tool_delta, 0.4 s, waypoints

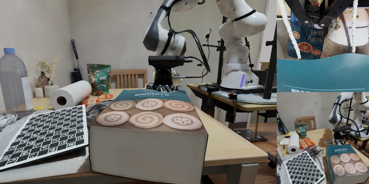R 84 164 504, -13 57 -81, 99 0 -15, 61. Camera 230, 0 21 98, 100 1 0

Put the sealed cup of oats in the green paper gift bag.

R489489530501502500459
